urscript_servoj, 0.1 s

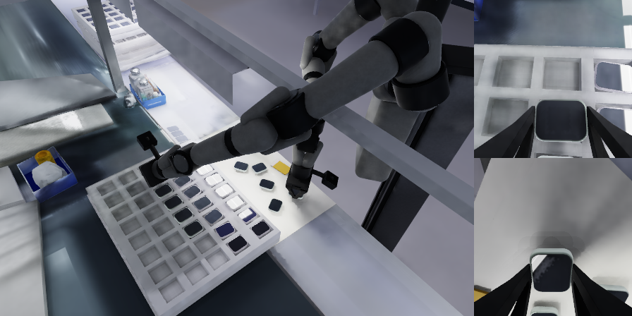R joints -39 16 -97 -108 -59 12 -78, 185 107 12, 1 -1 -100, 5 100 -1, 36. L joints -62 28 -87 -44 76 2 -20, 607 228 100, 61 -37 -70, -54 -84 -3, 47. Camera 170 806 846, 20 -67 -71, -96 -29 0
servoj([-0.6829, 0.2755, -1.6977, -1.8935, -1.0327, 0.2074, -1.3565]) # right
rq_move(152) # right
servoj([-1.0839, 0.4919, -1.5250, -0.7745, 1.3307, 0.0312, -0.3448]) # left
rq_move(121) # left

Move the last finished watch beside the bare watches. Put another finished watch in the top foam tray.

rq_move(171) # right
servoj([-1.0838, 0.4946, -1.5292, -0.7792, 1.3299, 0.0296, -0.3386]) # left
rq_move(139) # left
